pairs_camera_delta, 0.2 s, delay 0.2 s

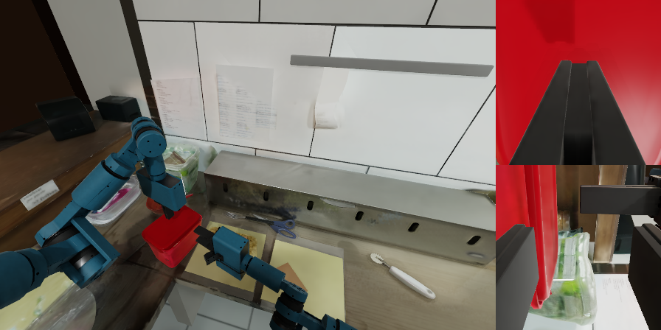R -140 208 633, -85 -31 42, 0 -81 -59, 36. L -249 156 681, -1 81 58, 86 31 -41, 0. Base. Camera 689, 1 -81 -58

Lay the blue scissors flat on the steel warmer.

R: position x=+2 y=-2 z=+1 rotation rx=-0.6 ry=+0.2 rz=+0.2 grip=+1 | L: position x=+1 y=-3 z=-1 rotation rx=+0.1 ry=+0.1 rz=+0.0 | base forward=+0 left=+0 turn_left=+0.0
